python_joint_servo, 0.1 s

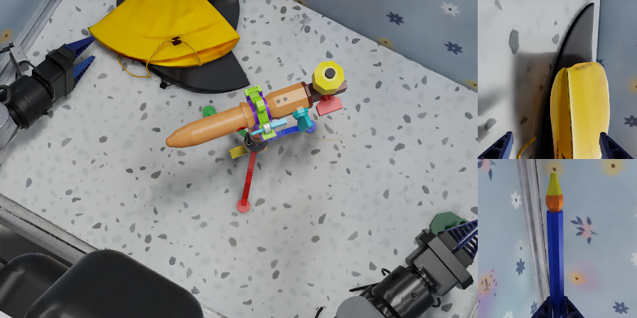R joints -50 -67 101 -94 42 88 -119, 482 -441 202, 93 -35 -4, 36 93 5, 8. L joints 0 24 18 -73 100 30 84, 454 412 50, 92 -9 -39, 39 -3 92, 63. Camera 191 -101 1317, 16 9 -98, 48 -87 0
right.servo_j([-0.881, -1.171, 1.769, -1.647, 0.734, 1.527, -2.080])
right.gripper.move(0.008)
left.servo_j([-0.008, 0.417, 0.319, -1.268, 1.749, 0.526, 1.459])
left.gripper.move(0.063)

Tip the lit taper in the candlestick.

right.servo_j([-0.836, -1.137, 1.745, -1.554, 0.813, 1.511, -2.072])
right.gripper.move(0.000)
left.gripper.move(0.062)
